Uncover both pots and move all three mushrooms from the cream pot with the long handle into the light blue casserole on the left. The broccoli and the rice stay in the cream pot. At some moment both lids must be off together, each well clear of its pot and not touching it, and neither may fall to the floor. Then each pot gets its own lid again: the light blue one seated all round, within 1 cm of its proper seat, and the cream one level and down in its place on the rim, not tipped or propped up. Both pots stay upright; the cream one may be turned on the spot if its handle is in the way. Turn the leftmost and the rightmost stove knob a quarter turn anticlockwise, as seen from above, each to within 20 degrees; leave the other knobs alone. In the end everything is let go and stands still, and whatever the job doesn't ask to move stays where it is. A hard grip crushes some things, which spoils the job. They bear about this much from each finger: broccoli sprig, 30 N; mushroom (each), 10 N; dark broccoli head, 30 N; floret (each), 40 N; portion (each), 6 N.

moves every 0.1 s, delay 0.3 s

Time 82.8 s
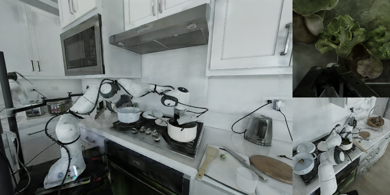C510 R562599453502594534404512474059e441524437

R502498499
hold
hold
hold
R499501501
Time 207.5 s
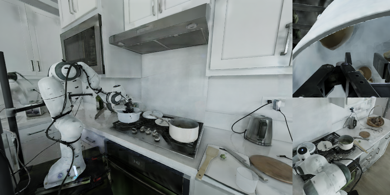C510 R461594520526591532413509548037e380488414

R501499502
hold
R500503499
R500502499
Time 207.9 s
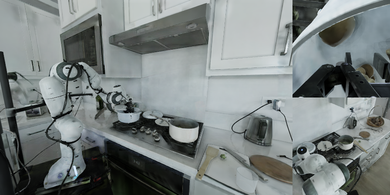C510 R462593522528590533413509549037e381488416

hold
hold
hold
hold
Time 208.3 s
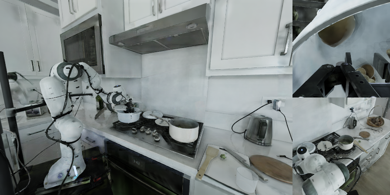C510 R462594522527591532413509549037e381488416

hold
R496488495500499500525
R492477491500499500525
R487460485501499500523
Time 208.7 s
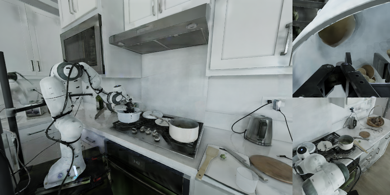C510 R462594522527591532413509549037e381488416

R482446480501499499514
R493440485502494500505
R505439492502489501500
R529457509503481503500
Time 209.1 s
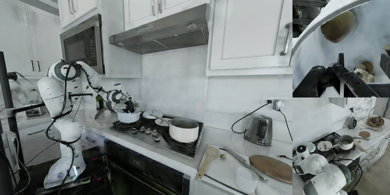C510 R462588520527591531414509550059e379488413

R547475524503476504500
R561491537503473505500
R569500546502472505500
R573504552502472504500
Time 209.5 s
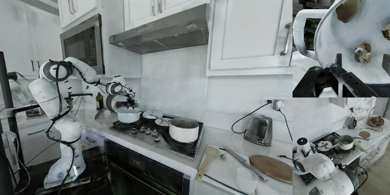C510 R466570518522591536408507538062e378488408

R575504554502472503500
R575507554502475502500
R575509552502478501500
R572515549501485500500
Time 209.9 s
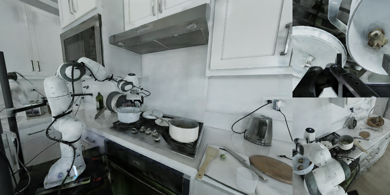C510 R485569527506591542401501513062e391490422

R570518546501490499500
R566522544501494499500
R563524543502496499500
R546517533502497499500
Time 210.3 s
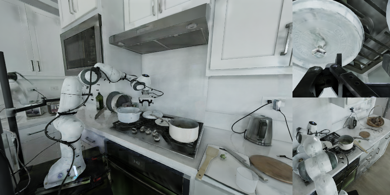C510 R504572538498591542400499497062e407499442

R530510524503497499500
R515502517503497499500
R507496512503497499500
R503494509503497499500
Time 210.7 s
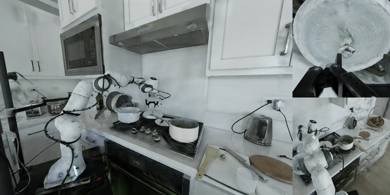C510 R518579546497591541400499496062e418510452

R502495508503498499500
R502499506503498499500
R501502503
R501503501
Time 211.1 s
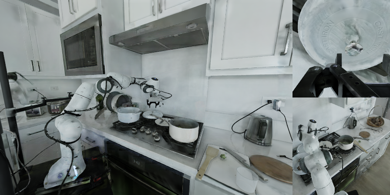C510 R520578548497591542400499494062e421513454

R502502500
hold
hold
hold
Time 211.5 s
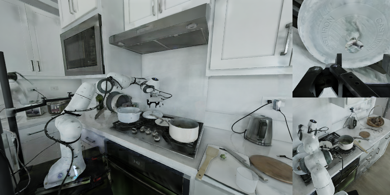C510 R520578549496590544400499493062e421513454

R501510506
R500522512
R499532517
R498539519
R498537518
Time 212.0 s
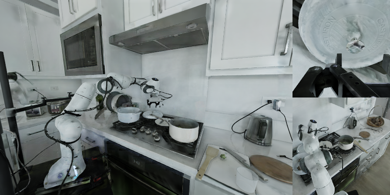C510 R520579549497590544400500493062e421514455

R499532516
R499525513
R499520512
R499511508
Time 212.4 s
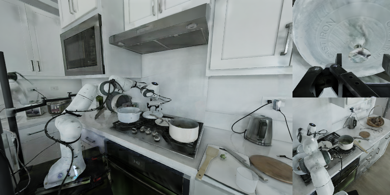C510 R520590554497590544400500493062e423518458

R500505506
R500501504
R500499503
R499499502
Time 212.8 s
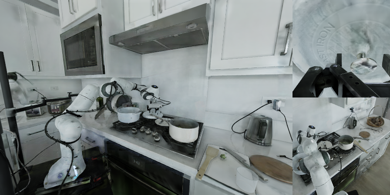C510 R520596557497590544400500493062e424520460

R499500502
R499500502
R499501502
hold
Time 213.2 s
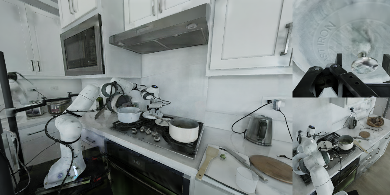C510 R520596557497590544400500493062e424521460

hold
hold
R500500499499501500460
R500500499499501500460
R500500499499501500460
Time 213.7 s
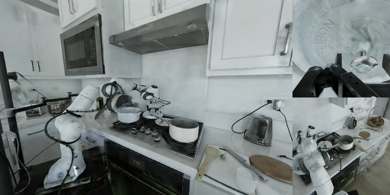C510 R520596558497590544400500493062e424521460

R500500499499501500460
R501500498499501500460
R500500498499501501463
R500500498499501501463
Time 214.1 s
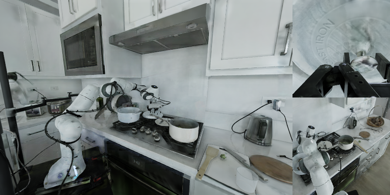C510 R519596558497590544400500493039e424521460

R500500498499501501463
hold
hold
hold
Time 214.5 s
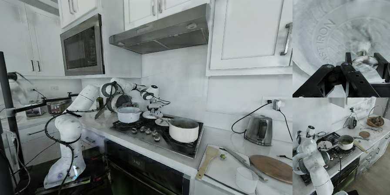C510 R520596558497590544400500493037e424521460

hold
R500490498
R500480498
R500461499
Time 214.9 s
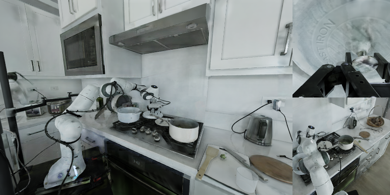C510 R520596558497590544400500494037e424521460

R500442500
R500423503503499499490
R502408506505499498490
R496402503505497497490
